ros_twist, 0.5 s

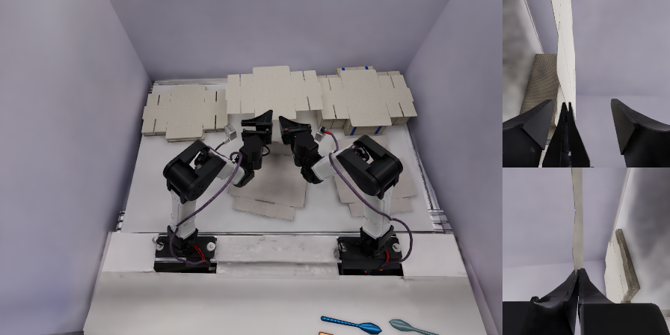R 432 -31 149, 99 12 -7, -7 0 -100, 2. L 416 23 169, 100 -10 -2, 2 4 100, 66. Camera -195 47 964, 46 4 -88, 1 -100 -4

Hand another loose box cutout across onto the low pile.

right_twist: {linear: {x: 0.000, y: 0.000, z: 0.007}, angular: {x: 0.01, y: -0.01, z: 0.00}}
right_gripper: {position: 0.000}
left_twist: {linear: {x: 0.019, y: 0.000, z: -0.005}, angular: {x: 0.00, y: 0.02, z: 0.01}}
left_gripper: {position: 0.025}
